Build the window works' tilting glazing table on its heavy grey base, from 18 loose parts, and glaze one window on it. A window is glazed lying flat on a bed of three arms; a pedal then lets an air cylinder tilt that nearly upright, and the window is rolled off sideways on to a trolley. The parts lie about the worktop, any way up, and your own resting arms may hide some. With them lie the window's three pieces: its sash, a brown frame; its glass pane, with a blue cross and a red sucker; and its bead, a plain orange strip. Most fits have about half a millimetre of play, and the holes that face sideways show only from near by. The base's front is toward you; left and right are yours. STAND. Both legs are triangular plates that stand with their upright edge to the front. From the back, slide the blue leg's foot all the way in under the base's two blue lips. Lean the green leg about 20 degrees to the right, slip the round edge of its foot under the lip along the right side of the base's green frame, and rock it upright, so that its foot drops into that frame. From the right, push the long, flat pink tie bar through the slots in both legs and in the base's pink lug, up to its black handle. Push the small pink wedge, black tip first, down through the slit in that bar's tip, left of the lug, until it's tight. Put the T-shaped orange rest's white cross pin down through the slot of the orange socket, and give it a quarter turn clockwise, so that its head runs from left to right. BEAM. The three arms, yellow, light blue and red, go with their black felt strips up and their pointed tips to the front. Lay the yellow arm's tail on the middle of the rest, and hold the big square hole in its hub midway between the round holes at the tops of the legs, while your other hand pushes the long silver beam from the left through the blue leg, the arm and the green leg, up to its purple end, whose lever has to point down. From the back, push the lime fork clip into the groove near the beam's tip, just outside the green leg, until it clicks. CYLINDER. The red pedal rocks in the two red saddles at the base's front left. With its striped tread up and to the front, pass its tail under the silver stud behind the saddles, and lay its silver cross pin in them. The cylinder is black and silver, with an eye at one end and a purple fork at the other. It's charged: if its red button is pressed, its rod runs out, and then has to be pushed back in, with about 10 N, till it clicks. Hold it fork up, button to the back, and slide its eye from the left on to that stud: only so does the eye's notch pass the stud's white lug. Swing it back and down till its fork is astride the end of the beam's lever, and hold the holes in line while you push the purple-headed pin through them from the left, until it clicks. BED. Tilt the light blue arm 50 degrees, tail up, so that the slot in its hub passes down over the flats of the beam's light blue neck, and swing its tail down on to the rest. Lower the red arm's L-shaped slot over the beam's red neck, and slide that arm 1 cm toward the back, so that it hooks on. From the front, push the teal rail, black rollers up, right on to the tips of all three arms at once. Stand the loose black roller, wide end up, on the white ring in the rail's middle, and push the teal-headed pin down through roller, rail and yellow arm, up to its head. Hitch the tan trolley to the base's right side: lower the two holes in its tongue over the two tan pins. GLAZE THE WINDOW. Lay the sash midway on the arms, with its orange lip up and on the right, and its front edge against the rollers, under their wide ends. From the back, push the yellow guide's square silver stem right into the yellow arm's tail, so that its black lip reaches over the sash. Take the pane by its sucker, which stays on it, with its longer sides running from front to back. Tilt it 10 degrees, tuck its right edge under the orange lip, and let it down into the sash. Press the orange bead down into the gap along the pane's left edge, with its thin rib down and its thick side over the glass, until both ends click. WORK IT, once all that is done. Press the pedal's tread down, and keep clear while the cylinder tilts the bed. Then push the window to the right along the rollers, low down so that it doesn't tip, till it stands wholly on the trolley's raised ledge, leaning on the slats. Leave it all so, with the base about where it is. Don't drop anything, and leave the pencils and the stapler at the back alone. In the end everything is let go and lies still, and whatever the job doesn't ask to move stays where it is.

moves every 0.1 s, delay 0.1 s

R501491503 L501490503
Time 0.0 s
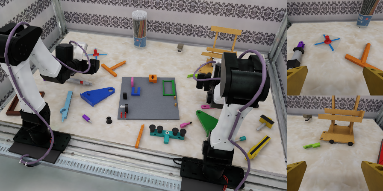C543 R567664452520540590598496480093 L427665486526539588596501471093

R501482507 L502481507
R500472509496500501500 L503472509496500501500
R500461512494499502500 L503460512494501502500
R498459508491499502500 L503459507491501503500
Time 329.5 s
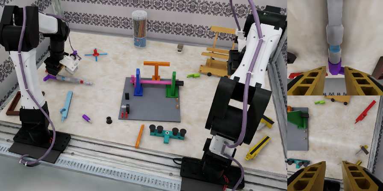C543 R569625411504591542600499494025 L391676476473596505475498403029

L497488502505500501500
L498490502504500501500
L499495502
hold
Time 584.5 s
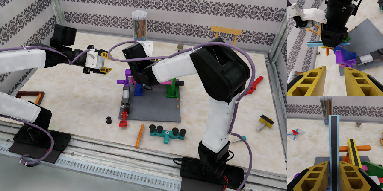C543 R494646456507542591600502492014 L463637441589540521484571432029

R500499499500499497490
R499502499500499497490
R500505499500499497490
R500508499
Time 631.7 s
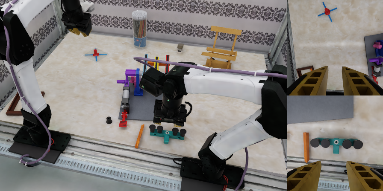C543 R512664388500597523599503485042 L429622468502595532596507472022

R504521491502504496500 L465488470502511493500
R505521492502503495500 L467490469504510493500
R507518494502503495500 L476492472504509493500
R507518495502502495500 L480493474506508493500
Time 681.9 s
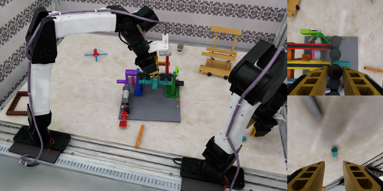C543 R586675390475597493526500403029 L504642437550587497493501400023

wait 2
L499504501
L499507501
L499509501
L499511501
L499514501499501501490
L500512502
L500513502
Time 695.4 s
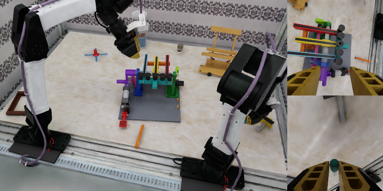C543 R584668398497600497544499410013 L487627444558580486501482402048

R505471532505483480490 L488463492498501490500
R506470537508483479490 L489463493499501490500
R505469543511483479490 L491464492500501490500
R505468547514484478490 L492465491501501490500
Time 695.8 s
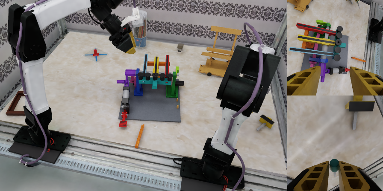C543 R581663406513599499562490422013 L483623445562577483502477403048

R502466550516484478490 L494468491502501492500
R500464553518484478490 L495472491503502493500
R496462554520484479490 L497474492503502493500
R493460554521485480490 L497476493503502493500
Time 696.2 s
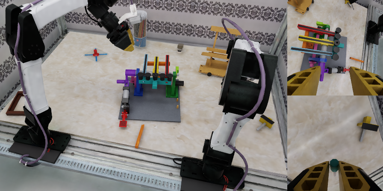C543 R577659417528595510575485435013 L483621445563576483502476403048

R497464543519490485490 L497476493503502493500
R494463543520491486490 L497476493503502494500
R490461544521490486490 L497478494503501495500
R489462542520490487490 L498485496502501496500
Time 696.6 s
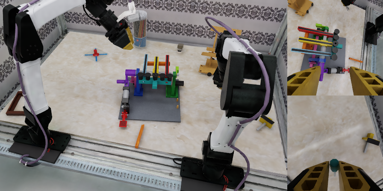C543 R572655425536590523581482444013 L482616443566574483500478402048

R485460542522490488490 L499495498
R483457542523491488490 L500502500
R482458539522491489490 L501505501
R479457538523491490490 L501505501
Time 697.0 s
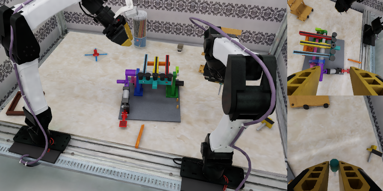C543 R564650433539584537586480453013 L481614442567572484499479402048

R477456537524491491490 L501505501
R476456535524492492490 L501504501
R472455533525492493490 L501504501
R470455531525492494490 L501504501
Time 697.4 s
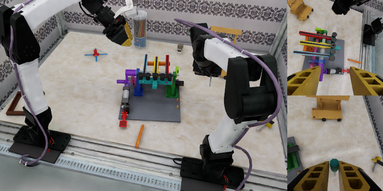C543 R555645440540576551589480460013 L481614442567572484499479402048

R470456528525493495490 L501504501
R468456525525493496490 L501504501
R466457521526493497490 L501504501
R465458519525493498490 L501504501
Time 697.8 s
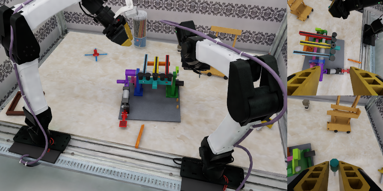C543 R543639445536566566593481468013 L481614442567572484499479402048

R464458515525494500490 L501504501
R463456513526494501490 L501504501
R462456510526494502490 L501504501
R461456507526494504490 L501504501
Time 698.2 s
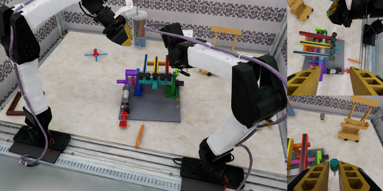C543 R530634446530555578596482476013 L481614442567572484499479402048

R461456504526495506490 L500503501
R461457502526495508490 L500502501
R461461497525495509490
R461464494524494510490
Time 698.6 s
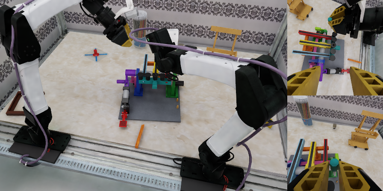C543 R516630445520543588598487484013 L482615443567572483499478402048

R471466495520496510490
R476471494519497510490
R480475493517498511490
R483478493515498510490
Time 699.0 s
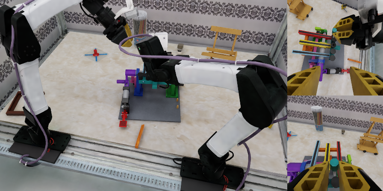C543 R507630441512535593599491491013 L482615442567573483499478402048

R489481496513499509490
R494483498512501509490
R495486498511501509490
R496485500510501508490
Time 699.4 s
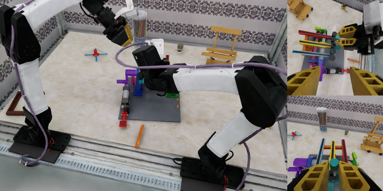C543 R504633438510532594599492493013 L482615442567573483499478402048

R497484502510501508490
R498485503509501508490
R498485503509501508490
R497485503508501507490
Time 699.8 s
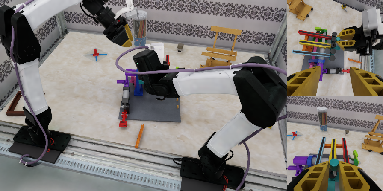C543 R504634438509531595600493492013 L482615442567573483499478402048

R497488503507501506490
R497489502506501506490
R497489502506500505490
R497489502506500505490
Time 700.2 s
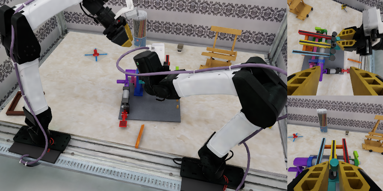C543 R505634438509529595600495492013 L482615442567573483499478402048

R497489502505500505490
R497489502505500504490
R497489502505500504490
R497489502504500504490
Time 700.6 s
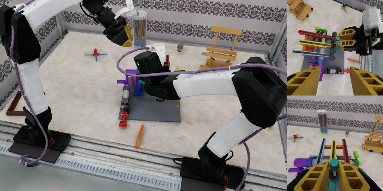C543 R504634438509528596600497492013 L482615442567573483499478402048

R497490502504500503490
R498491502503500503490
R499493501502500502490
R500496501
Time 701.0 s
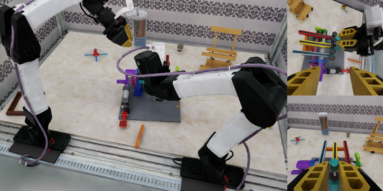C543 R504632439508526596600499492013 L482615443567573483499478402048

R500497500
R500497500
R500497500
R500497500
R500497500
R500497500
R500497500
R500498500
R500498500
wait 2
R500502502499501500490
R501505503498501501490
R501508502
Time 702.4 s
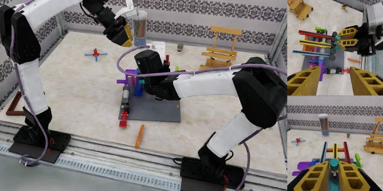C543 R503631439508525597600500492013 L482615443567573483499478402048

R502512502
R501515501497500499490
R501517501497500499490
R500519500497500499490
R499522500497500499490
R500523500497500499490
R501525500497500499490
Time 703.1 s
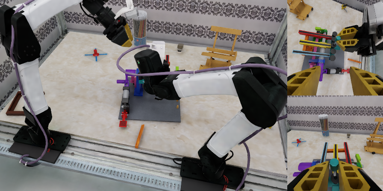C543 R503632439508525596600501492013 L482615443567573483499478402048

R502526499
R502525500
R501522500
R501519500
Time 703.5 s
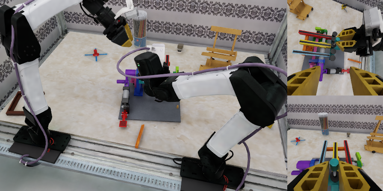C543 R503634439508525596600500492013 L482615443567573483499478402048

R501518500
R501518500
R501519500
R501516500
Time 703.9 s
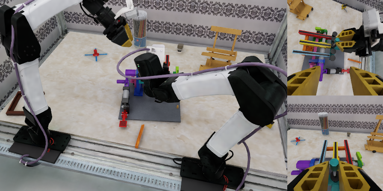C543 R504636439508526596600500492013 L482615443567573483499478402048

R500509500
R499502500
hold
hold
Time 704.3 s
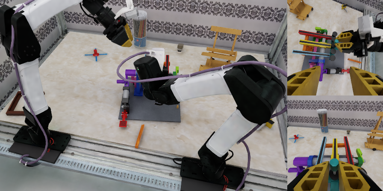C543 R504638439508527596600500491013 L482615443567573483499478402048

hold
hold
hold
hold
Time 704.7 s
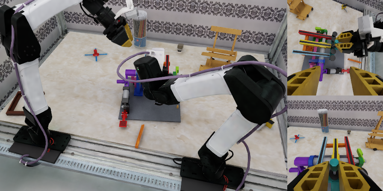C543 R503638439508527596600500492013 L482615443567573483499478402048

hold
R501501500
R501501500501500499490
R501502500
R500501501502500500490
R500501501
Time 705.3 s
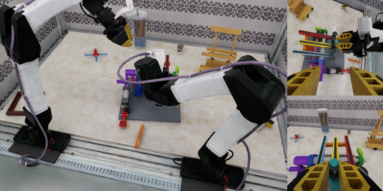C543 R503639438507527596600501492013 L482615443567573483499478402048

R499502501
R500503500501500498490
R500504500
R501507500
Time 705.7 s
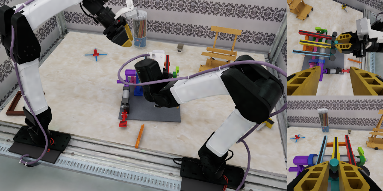C543 R503640439507526596600501492013 L482615443567573483499478402048

R502508500499500497490
R502510500499501497490
R502510501499500497490
R502508500
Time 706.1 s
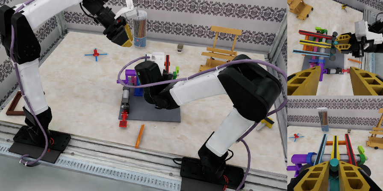C543 R504642439508526596600500492013 L482615443567573483499478402048

R502505500
R501503500
R501502500
R501503500
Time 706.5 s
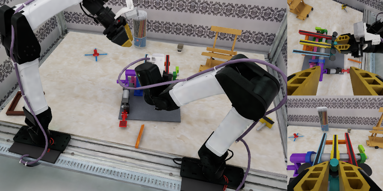C543 R504643439508526596600500492013 L482615443567573483499478402048

R501503500
R501502500
R501502500
hold
hold
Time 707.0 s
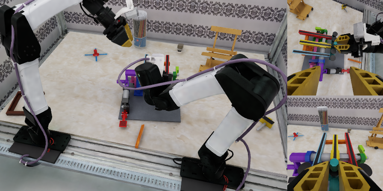C543 R504643439508526596600499493013 L482615443567573483499478402048

hold
R501504500
R501507500
R501510499499500499490
R501510499498500499490
